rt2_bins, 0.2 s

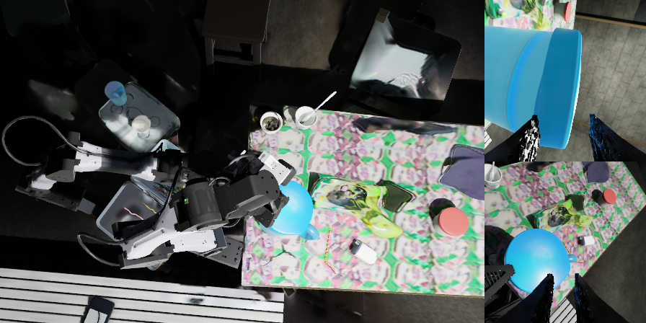R 118 -426 931, 41 -53 -74, -41 -83 37, 21. L 144 -376 778, 2 -96 -28, 17 -27 95, 43. Camera -81 -404 1782, 28 10 -95, 32 -95 0

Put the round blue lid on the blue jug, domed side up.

0 128 128 128 128 128 128 200 127 133 128 128 128 128 136
